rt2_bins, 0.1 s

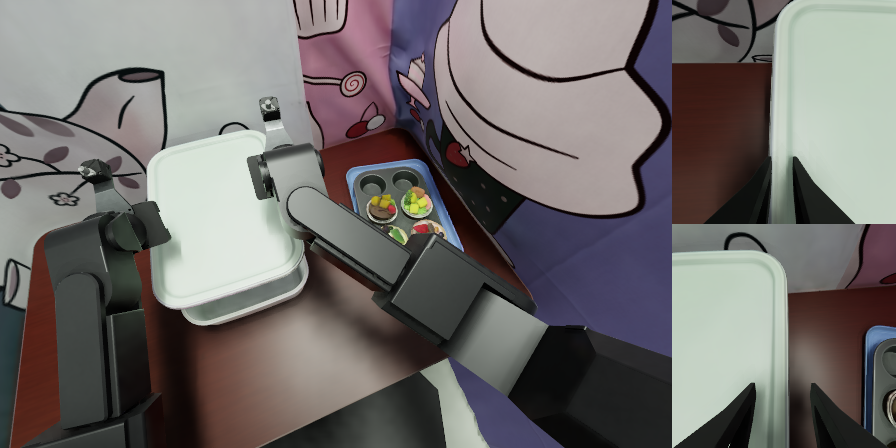R 565 129 214, 60 26 -75, 33 -94 -6, 42. L 480 352 183, 63 19 -76, 34 -94 5, 15. Base. Camera 218 26 628, 50 1 -86, 0 -100 -1

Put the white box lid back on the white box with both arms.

0 129 128 126 127 128 128 147 128 128 128 128 128 128 255 128 128 128
